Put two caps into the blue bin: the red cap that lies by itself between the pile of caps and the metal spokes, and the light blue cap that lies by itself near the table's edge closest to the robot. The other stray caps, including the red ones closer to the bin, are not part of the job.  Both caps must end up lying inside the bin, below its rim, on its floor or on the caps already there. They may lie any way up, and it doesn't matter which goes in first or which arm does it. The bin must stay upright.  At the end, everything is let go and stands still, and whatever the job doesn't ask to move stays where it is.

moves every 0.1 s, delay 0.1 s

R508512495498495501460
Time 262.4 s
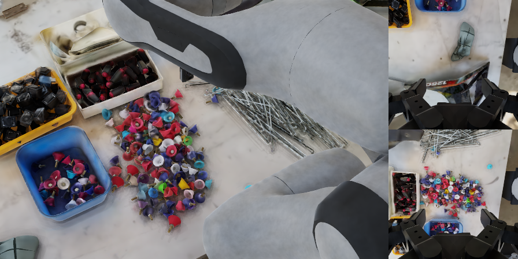C558 R495697405499600501552502414085e555615301 L395699346497600501550502414085e456615243

R515523490496490503460
R520531486494488504460
R518528488495489505460
R517527488495489504467
R518527489496488504476
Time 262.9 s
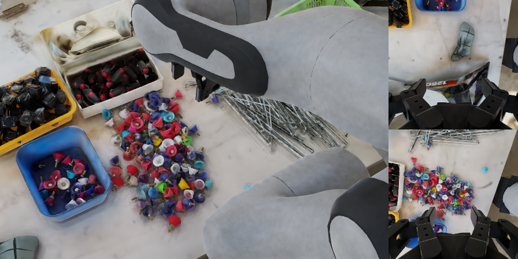C558 R503709400494600492566498425051e559616301 L395699346497600501550502414085e456615243

R518528488496488503485
R518527489495489503494
R519528489495489504500
R519528490495488504500
R519529489495488503500
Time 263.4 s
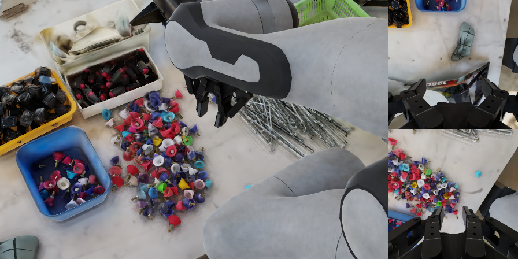C558 R512723393491598481581496441031e562616303 L395699346497600501550502414085e456615243

R518528489495489503500
R518529491495489504500
R519529490495489504500
R518530490495489503500
R517529491496488503500
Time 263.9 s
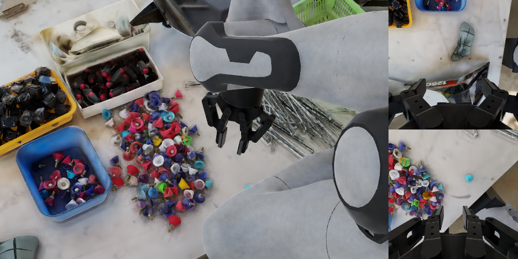C558 R522738387490595469592497460031e560613311 L395699346497600501550502414085e456615243

R517530491496488503500
R516530492495489503500
R509519496497494502500
R506516498498496501500
R505515497498495502500
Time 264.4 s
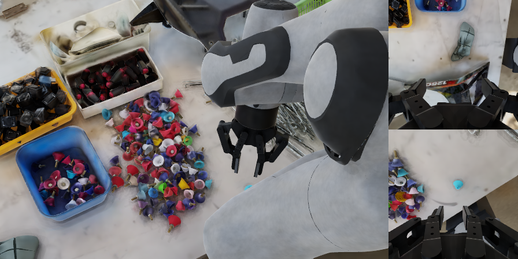C558 R529751383492592461597498477031e555609326 L395699346497600501550502414085e456615243

R507520495497495502500
R505515499499497501500
R501510501
R501509500
R501510499
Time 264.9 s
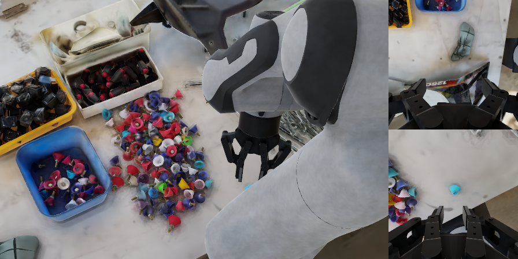C558 R531758381493591458598500482031e551608335 L395699346497600501550502414085e456615243

R501509500
R500507501
R501508500
R501508500
R500506500
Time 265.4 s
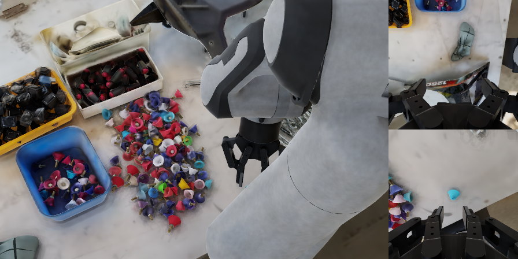C558 R532762381493591458598500482031e547607340 L395699346497600501550502414085e456615243

R500503501
hold
hold
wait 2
R500503500
R500506501
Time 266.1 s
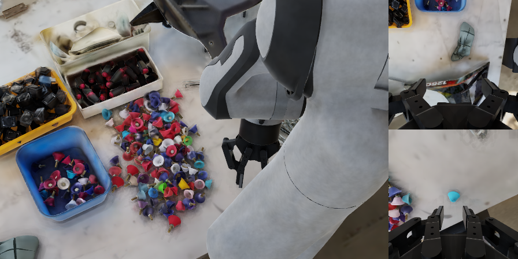C558 R532763381492591458598500482031e545607343 L395699346497600501550502414085e456615243

R501508501
R501508501500499500500
R500507501
R500507501
R500505501
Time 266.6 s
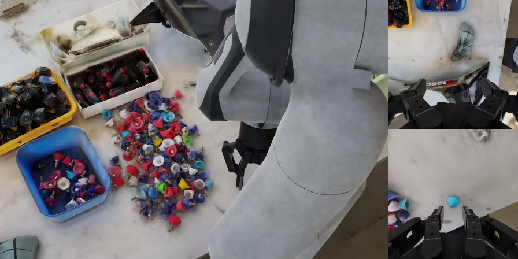C558 R532767381493591458599500483031e541608348 L395699346497600501550502414085e456615243

R500505500
R500505500
R500505500
R500503500
R499501500
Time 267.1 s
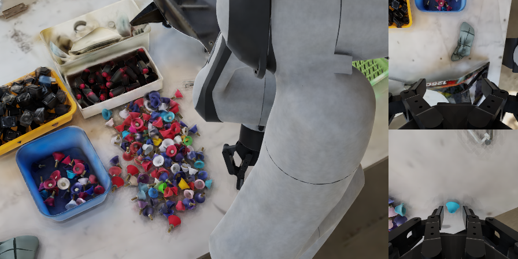C558 R532769381493591458599500483031e537609352 L395699346497600501550502414085e456615243

R500501500
R500502500
R500502500
R499502500
hold
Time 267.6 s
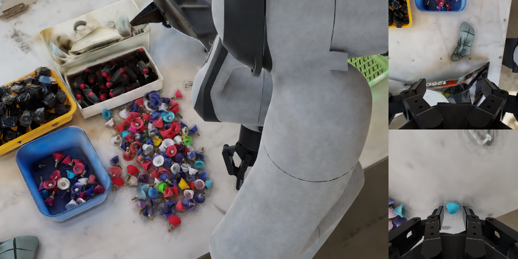C558 R532770381493591458599500483031e536609353 L395699346497600501550502414085e456615243

R500500500
hold
R500499500
R500498500
hold
R500498499
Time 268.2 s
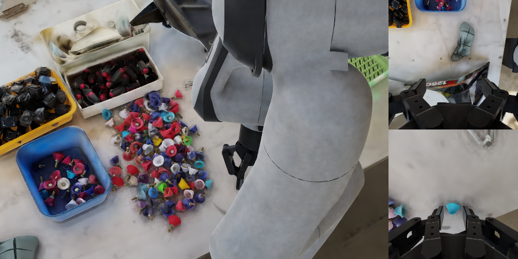C558 R532770382493591458599500483031e536609353 L395699346497600501550502414085e456615243

R500498498
R500498499500500500469
R500498499500500501469
R500499499499501500472
R500499499500500500481
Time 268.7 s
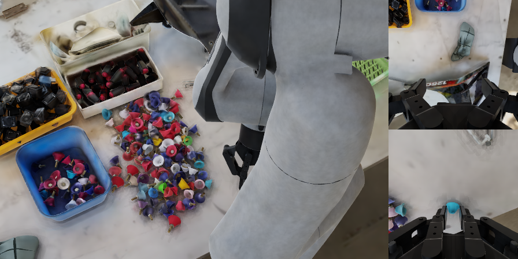C558 R533769381493591458598500483020e537609352 L395699346497600501550502414085e456615243

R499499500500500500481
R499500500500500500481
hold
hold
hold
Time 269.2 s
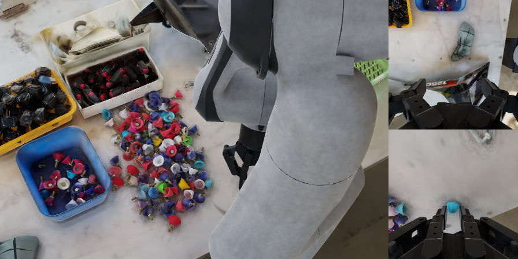C558 R532769381493591458599500483020e540608348 L395699346497600501550502414085e456615243

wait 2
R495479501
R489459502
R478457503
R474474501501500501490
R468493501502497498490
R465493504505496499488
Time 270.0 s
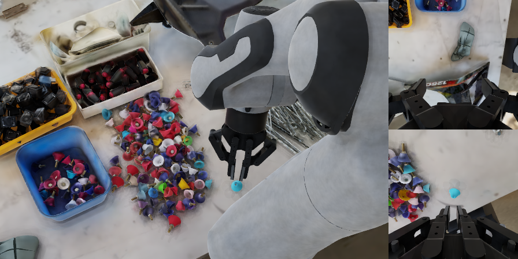C558 R523755382493591459599501484008e552608333 L395699346497600501550502414085e456615243

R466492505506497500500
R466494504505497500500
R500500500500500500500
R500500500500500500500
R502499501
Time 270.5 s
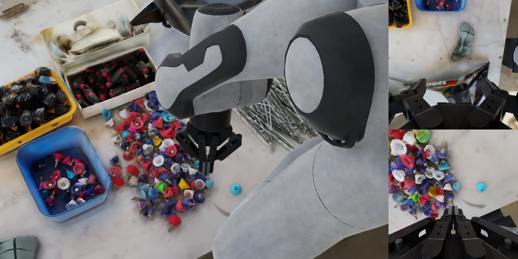C558 R511753384495593464599501489001e551608334 L395699346497600501550502414085e456615243

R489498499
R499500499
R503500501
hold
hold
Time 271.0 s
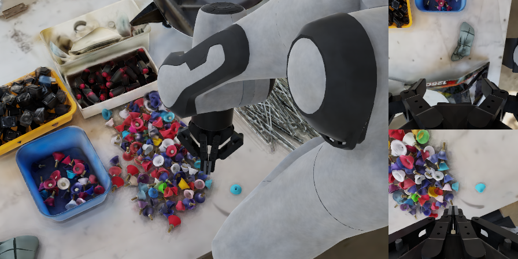C558 R510752384495593465599502489001e552608333 L395699346497600501550502414085e456615243

hold
R512508498499497499530
R521514496498494499530
R521514497498495499527
R515510499499496500519
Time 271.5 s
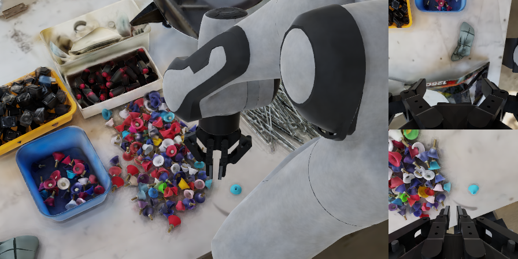C558 R515756383498593463600500495016e550607335 L395699346497600501550502414085e456615243

R513508499500496500510
R514509498499496500500
R512508498499497500500
R508505500499498499500
R507504501500498499500
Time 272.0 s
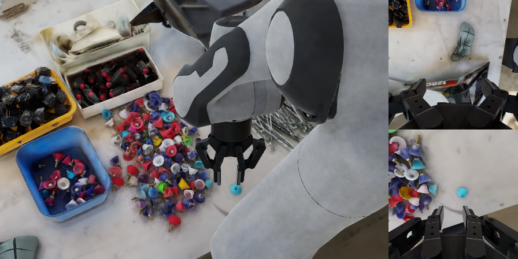C558 R521760381500592461600500501031e547607339 L395699346497600501550502414085e456615243

R505503500
R506503500
R507504499499498500500
R508505500
R505504500
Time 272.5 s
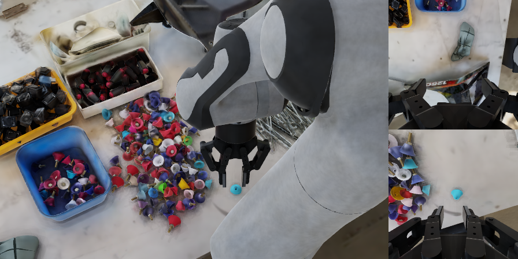C558 R524761381502592461600500504031e546607340 L395699346497600501550502414085e456615243

R502502501
hold
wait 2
R501503501
R501506501500499501500
R501506501
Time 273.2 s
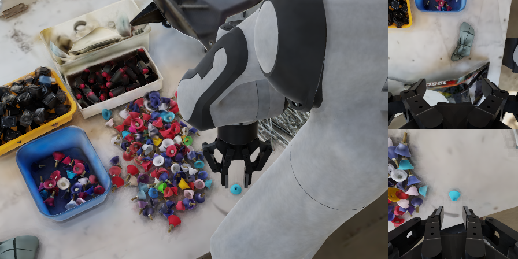C558 R525762381502592461600500504031e545607342 L395699346497600501550502414085e456615243

R501506501
R501506502
R501506502
R500506502
R500506501
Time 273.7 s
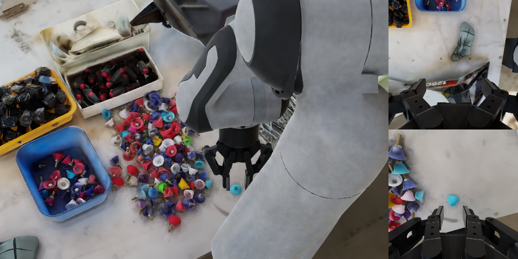C558 R525766382502592461600500505031e540608347 L395699346497600501550502414085e456615243

R500505501
R500506501
R499506501
R500506501
R500504501
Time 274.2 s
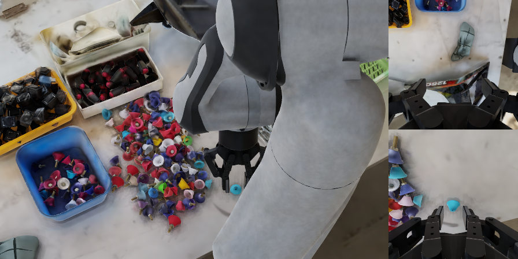C558 R525768382502592461600500505031e536608350 L395699346497600501550502414085e456615243

hold
R500501500
R500502500
R500502500
R500502500
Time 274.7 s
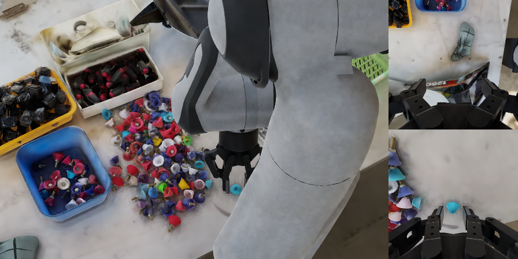C558 R525769382502592461600500505031e534609352 L395699346497600501550502414085e456615243

R499502501
R499502501
R500502501
R500502500
R500500500
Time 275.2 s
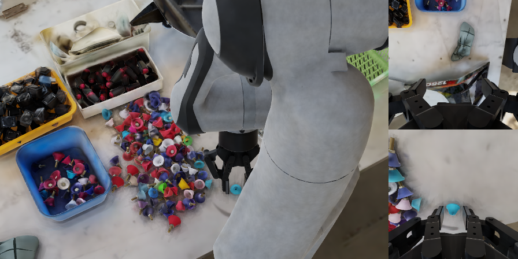C558 R525770382502592461600500505031e533609352 L395699346497600501550502414085e456615243

hold
R500499500
hold
hold
R500498499
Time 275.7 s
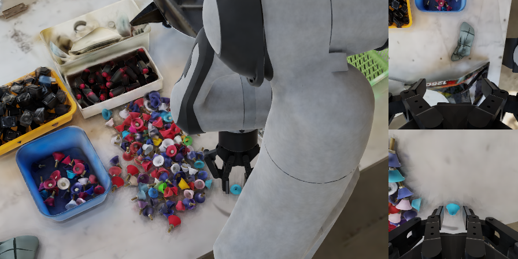C558 R525770382502592461600500505031e533609352 L395699346497600501550502414085e456615243

R500498499500500500469
R500498500500500500469
R500499500500500500472
R500500500500500500481
R500500500500500500481
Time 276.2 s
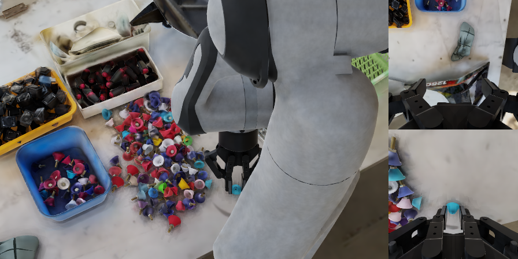C558 R525769382502592461600500505019e536608350 L395699346497600501550502414085e456615243

R500500500500500500481
R496479501
R492458501
R494464501
R500489499
R502509498
R498504501
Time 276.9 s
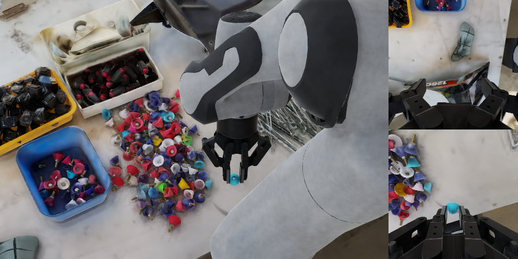C558 R524759382502592461600500505019e550608337 L395699346497600501550502414085e456615243

R498497501
R500498500
hold
hold
hold
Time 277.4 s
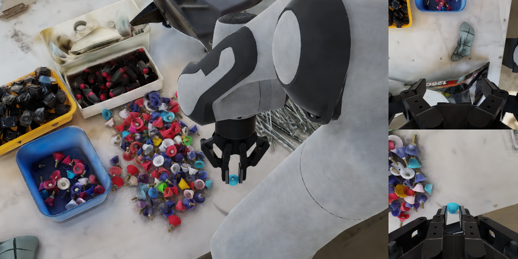C558 R523759382502592461600500505019e549607338 L395699346497600501550502414085e456615243

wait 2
R489493501
R478485502
R466484502
R465490502
R465497502501498500490
R464498503504496501490
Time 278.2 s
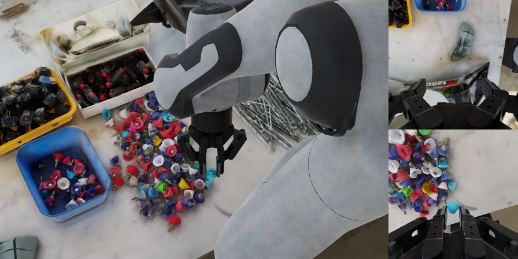C558 R510754383502592462600501506019e549607337 L395699346497600501550502414085e456615243

R463497502506496501490
R464498501505497501490
R464498502505497501490
R464499504505496501490
R464499503505496501490
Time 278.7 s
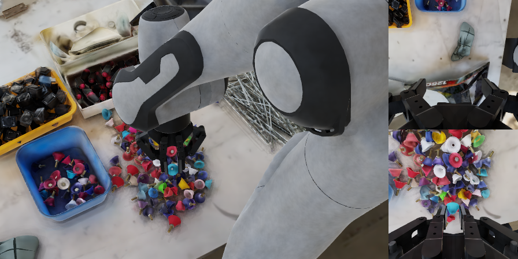C558 R492753385503596471599502514019e542607340 L395699346497600501550502414085e456615243

R464499502505496501490
R464499503505496501490
R464499503505496501490
R464499503505496501490
R464499503505496501490
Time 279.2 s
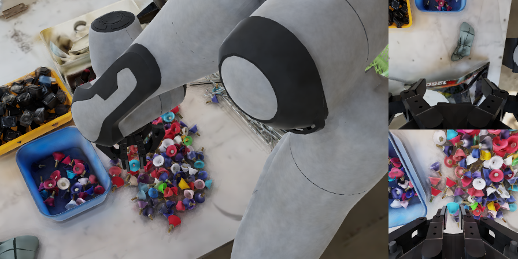C558 R473752386503598481597502523019e532607342 L395699346497600501550502414085e456615243

R464499502505496501490
R465499503505496501490
R465499503505496501490
R465499503505496501490
R464500503505496501490
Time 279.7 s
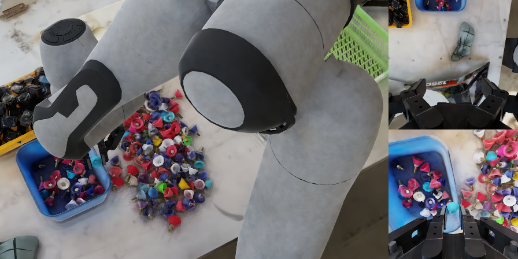C558 R454752388502600491595501532019e521609344 L395699346497600501550502414085e456615243

R465502503505496501490
R465505504505496501490
R466507503505497501490
R479504502503499500490
R484507501
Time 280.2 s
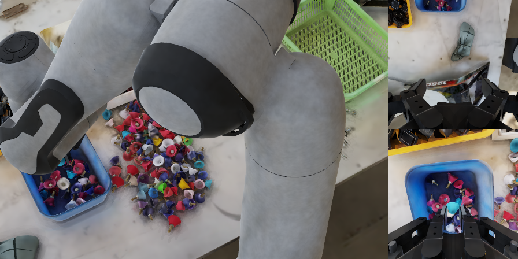C558 R437754389500600499592500539019e509612345 L395699346497600501550502414085e456615243

R485509502
R481512502
R488508500
R496506500
R499507500
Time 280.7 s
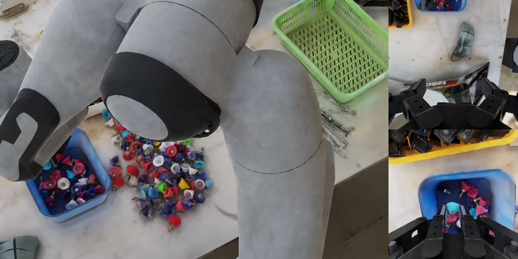C558 R430758390501600500592499539019e501616347 L395699346497600501550502414085e456615243

R498511500
R497510500
R497506500
R498505500
R498506500
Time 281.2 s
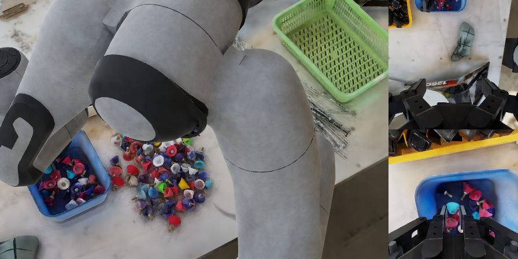C558 R430763390501600500592499539019e498617348 L395699346497600501550502414085e456615243

R497507500
R498503500
hold
hold
hold
